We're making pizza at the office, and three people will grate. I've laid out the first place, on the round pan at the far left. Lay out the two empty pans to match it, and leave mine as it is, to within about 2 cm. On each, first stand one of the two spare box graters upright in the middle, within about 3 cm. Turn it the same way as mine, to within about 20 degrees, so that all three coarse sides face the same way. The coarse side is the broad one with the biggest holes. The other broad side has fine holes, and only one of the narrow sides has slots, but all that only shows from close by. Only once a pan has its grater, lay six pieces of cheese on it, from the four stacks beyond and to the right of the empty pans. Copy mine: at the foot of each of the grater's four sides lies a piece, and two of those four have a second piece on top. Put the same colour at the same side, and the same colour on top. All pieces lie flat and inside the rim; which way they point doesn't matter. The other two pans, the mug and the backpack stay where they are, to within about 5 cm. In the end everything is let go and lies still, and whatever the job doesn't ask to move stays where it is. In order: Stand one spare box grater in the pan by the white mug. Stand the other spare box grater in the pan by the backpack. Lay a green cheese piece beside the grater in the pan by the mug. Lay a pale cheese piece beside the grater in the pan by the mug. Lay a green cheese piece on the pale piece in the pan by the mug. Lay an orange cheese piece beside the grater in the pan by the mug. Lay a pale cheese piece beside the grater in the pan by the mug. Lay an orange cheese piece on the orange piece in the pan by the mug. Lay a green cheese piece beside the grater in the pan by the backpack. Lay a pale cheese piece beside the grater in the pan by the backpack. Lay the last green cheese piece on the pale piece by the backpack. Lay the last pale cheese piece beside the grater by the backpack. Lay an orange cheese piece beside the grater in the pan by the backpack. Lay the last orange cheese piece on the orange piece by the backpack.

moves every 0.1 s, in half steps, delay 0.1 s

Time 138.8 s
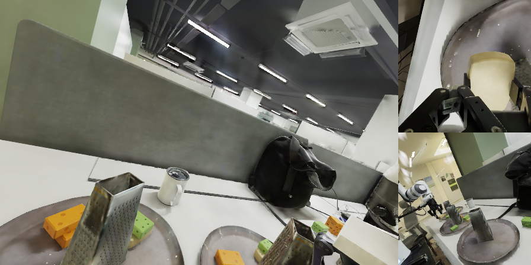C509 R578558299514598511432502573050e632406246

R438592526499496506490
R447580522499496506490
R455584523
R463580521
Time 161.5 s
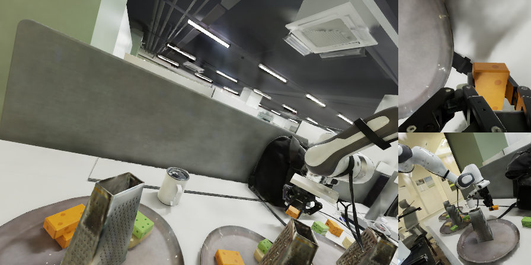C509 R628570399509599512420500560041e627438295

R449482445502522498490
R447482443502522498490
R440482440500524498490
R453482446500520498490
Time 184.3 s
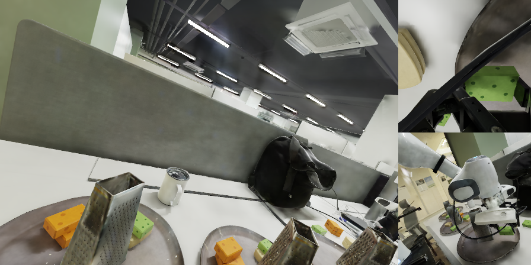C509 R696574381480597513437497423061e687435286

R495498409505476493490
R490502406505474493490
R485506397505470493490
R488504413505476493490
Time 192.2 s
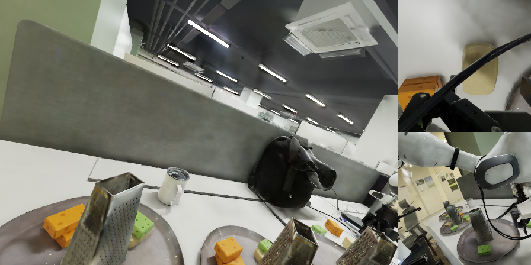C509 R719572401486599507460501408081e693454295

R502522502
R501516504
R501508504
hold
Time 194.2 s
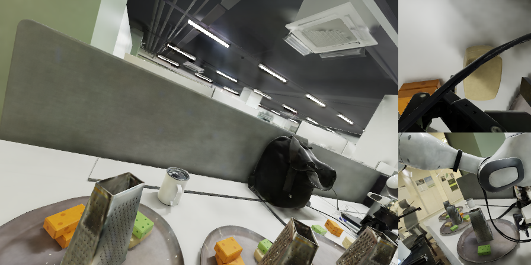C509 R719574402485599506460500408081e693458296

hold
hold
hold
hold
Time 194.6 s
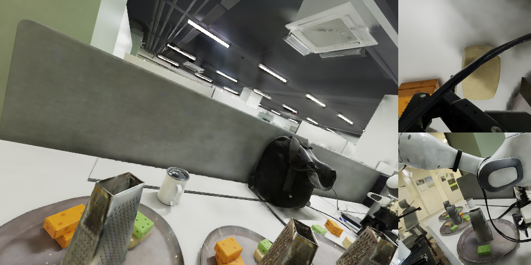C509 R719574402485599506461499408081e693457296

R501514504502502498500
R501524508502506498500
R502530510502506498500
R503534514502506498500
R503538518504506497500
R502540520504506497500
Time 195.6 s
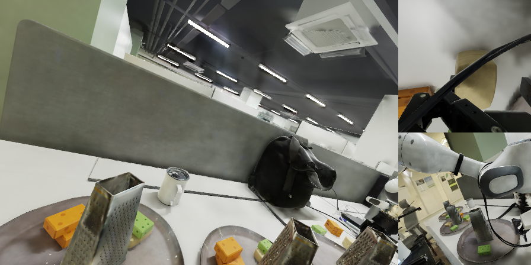C509 R718580399484599504460497408081e693459297

R507524527506506497500
R507520525504506497500
R507518525504506497500
R507518525504506497500
R505518526504506497500
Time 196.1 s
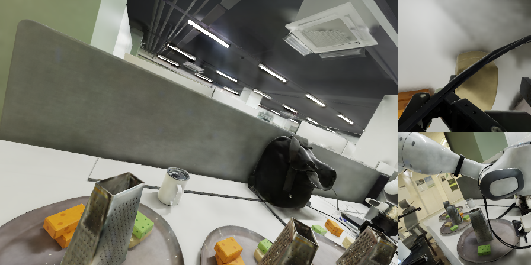C509 R718581399484599504460498408081e693460297

R504518524504504497500
R503514518
R504508511
R505502505
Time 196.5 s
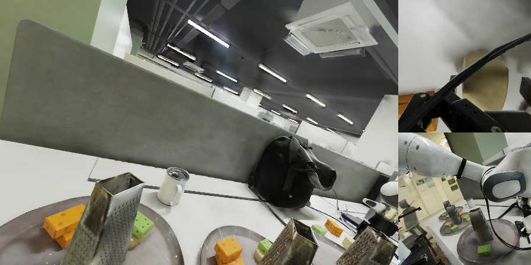C509 R718583402485599506458499409081e693463298

R504496501
R504496497
R499496496
R499498494
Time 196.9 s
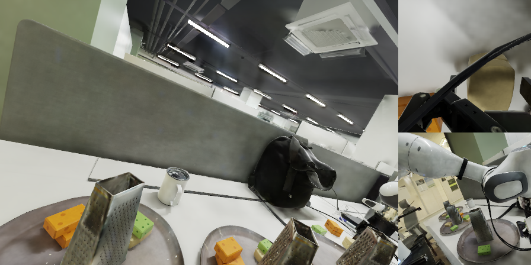C509 R719583403486599507458500409081e693464299

R499498494
R499498494
R499498494
R499498494
R499498494
R499498494
R497498494
R497498494
R497498494
R497496494
R499496496
R499494496
R500494498
R500496498
hold
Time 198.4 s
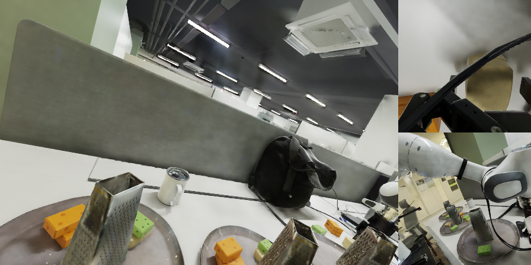C509 R719583403486599506458500409081e693463298

hold
hold
R500502500500502500460
R500500500500502500460
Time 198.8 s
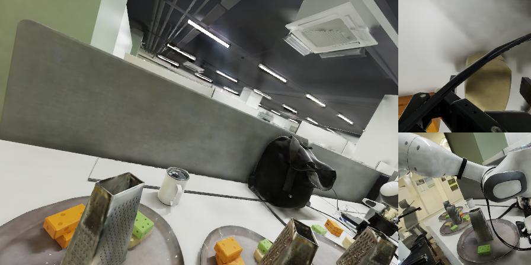C509 R719583402486599506458500409079e693463298

R498500500500500500460
R498500502500500500460
R500500502500500500460
R498502500500500500460
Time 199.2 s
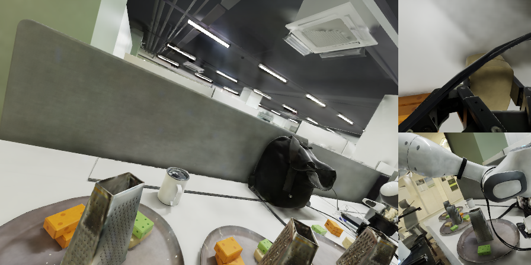C509 R719583402486599506458500409051e693463298

R498490500500500500460
R498476500500500500460
R498446500
R500420500
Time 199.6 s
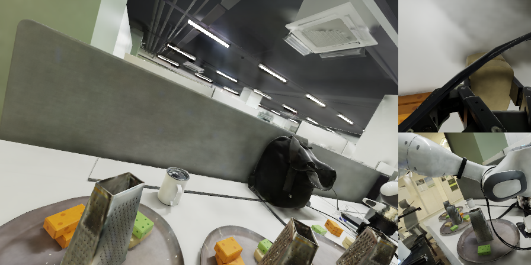C509 R719582403486599506458500409050e693462298

R500430498
R499450494
R497476493
R495496493
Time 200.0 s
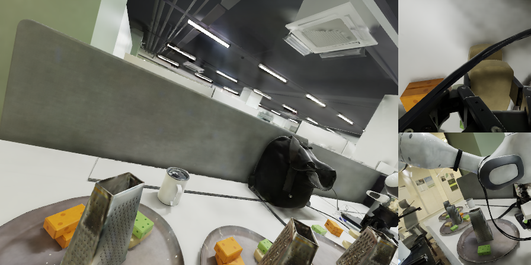C509 R719573403487599507458501409050e692457297

R495502495
R495502497
hold
R498496502
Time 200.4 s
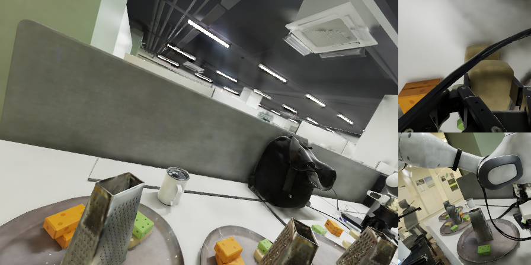C509 R719573402487599506458500409050e692456296

R498496502
R498496502
R498498502
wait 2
R482498493500496502490
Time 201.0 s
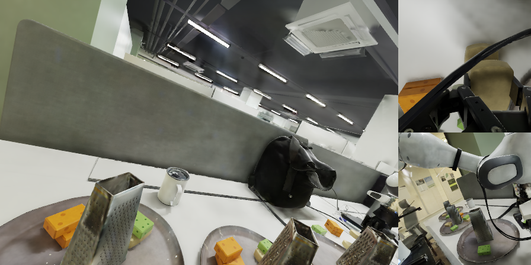C509 R719573402486599506458500409050e692456296

R469498486500492500490
R446498474500476500490
R432498464502464500490
R427498459504452497490
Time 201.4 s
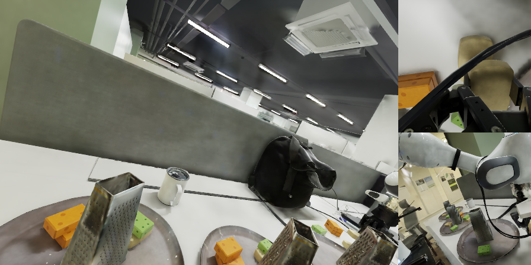C509 R714573401484599504462498408050e692454296

R428500454504446497490
R432504454505444495490
R434506453507442495490
R435512455507442495490
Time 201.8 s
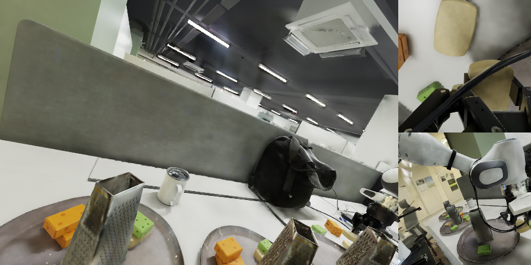C509 R702572396481598500480497402050e690449294

R435516455507442495490
R437524459507442495490
R440530462509442494490
R463524474509456494490
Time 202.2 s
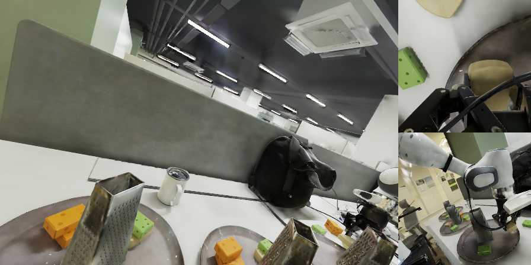C509 R689575388482598495509497400050e689445292

R472530481509462494490
R481530487509466494490
R482532491507468495490
R483532497507472497490
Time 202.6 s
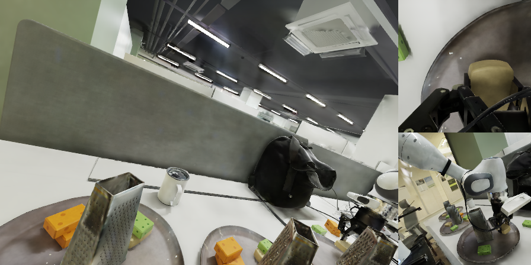C509 R683579384483598492525497403050e688444292

R489532504507478497490
R496532511509484496490
R499534516509488496490
R503538518509490496490
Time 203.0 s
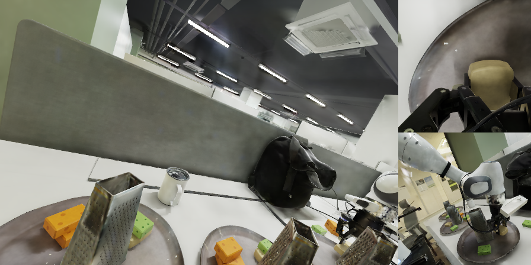C509 R681581381483598491532497405050e688445293

R504540520509492496490
R506540519509492496490
R506536519507492497490
R506530521507492497490
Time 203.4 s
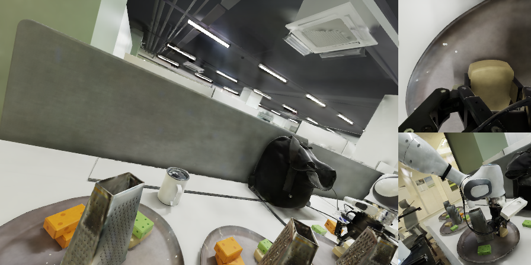C509 R681584381483598491532497405049e688446293

R508524523507492497490
R509520525509492494490
R509520525509492494490
R509520525509492494490
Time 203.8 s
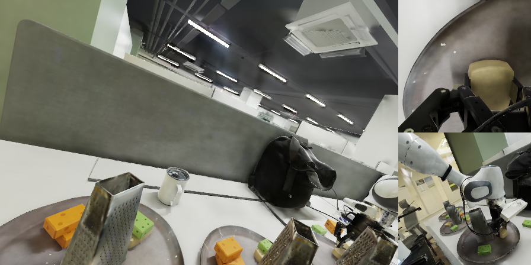C509 R680585381483598491533497406049e689447294

R506518519506492497490
R505514515504494499490
R504508511
R503502507
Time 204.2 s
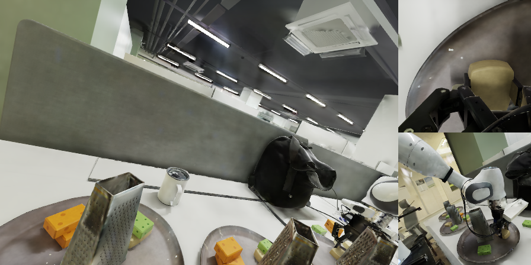C509 R681587383485599494536499407049e688448295

hold
hold
hold
hold
R499502496500502500536
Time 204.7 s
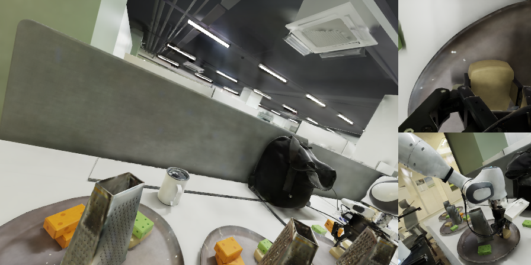C509 R682587384485599494536500407049e688449295

R499502496500502500536
R499500496500502500536
R500498498500502500528
R500476498500500500518
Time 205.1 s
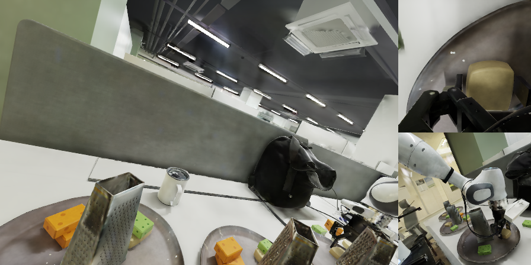C509 R681588384485599494536500407072e688449295

R500454500500500500509
R501434506500514500500
R500418510498528500500
R501420514496544503500
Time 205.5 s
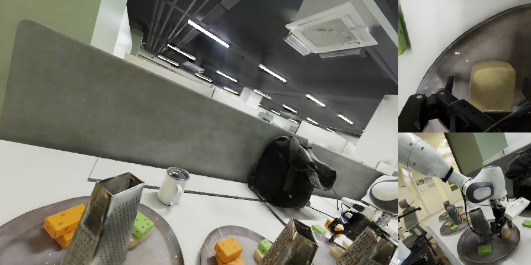C509 R682585386485599496534501406086e688448295

R497428515495552505500
R495442517493558505500
R494454522493560505500
R495464527493560505500
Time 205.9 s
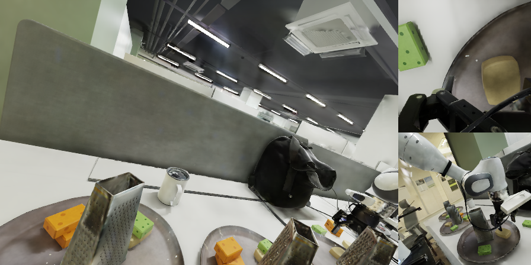C509 R683577391484599501512503401086e687445293

R496470531493560505500
R497474537495560505500
R496478542495562507500
R496484543497562507500
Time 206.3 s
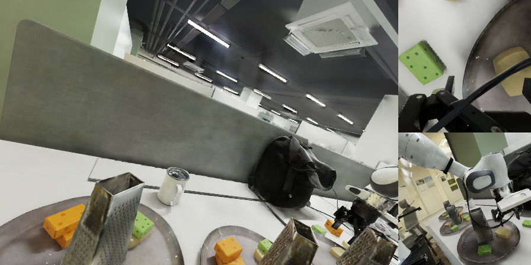C509 R684574396483598505484502401086e685445294

R497490547497562507500
R497496551499562506500
R498500553499562506500
R498504555501562506500
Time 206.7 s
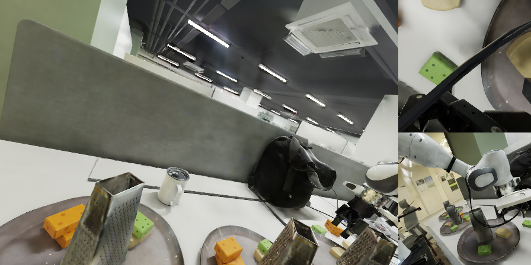C509 R685573402484598509457501410086e682446297

R498506555501562506500
R498508555501562506500
R498508555501562506500
R498510553501562506500
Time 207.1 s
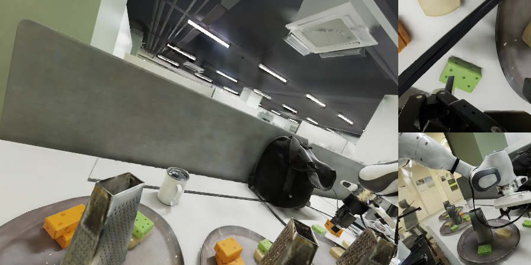C509 R685574409486598514434501425086e679449300

R497512549501556506500
R498510541501546506500
R498510533501536506500
R499510527501528506500
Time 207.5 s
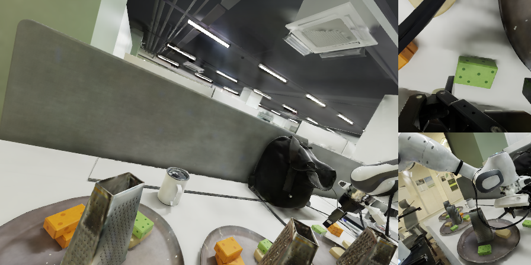C509 R686576415489598518418501442086e676453303

R498512523501524504500
R498512523501522504500
R496512521501520504500
R496512521501518504500
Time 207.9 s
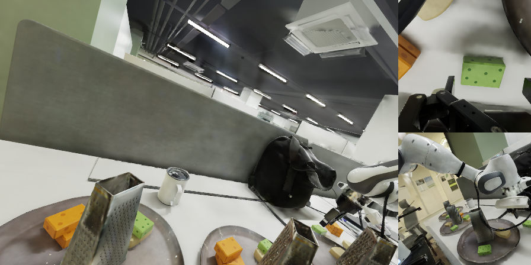C509 R686578417491598519414501449086e675456304

R495506517501516504500
R496502513501512504500
R496498511501510504500
R495496507501508504500
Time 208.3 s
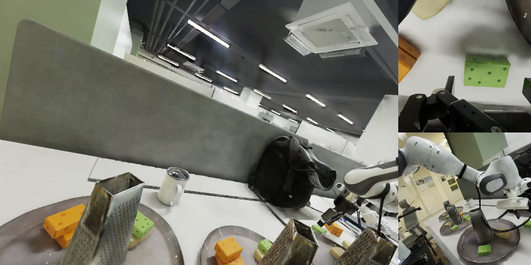C509 R686580419492598519412502453086e674458306

R495496507501508504500
R495496505501508504500
R495496505501506504500
R496498503
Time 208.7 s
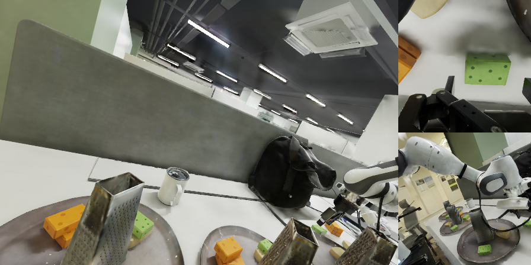C509 R686580420491598520411501455086e674458306

hold
hold
hold
hold
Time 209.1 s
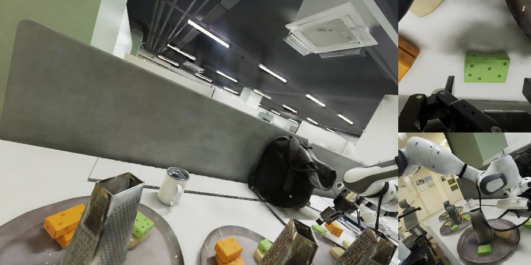C509 R686580420490597520410500456086e674458306

R500514498
R500524498
R500532498
R500526502
R501522504
R501518504
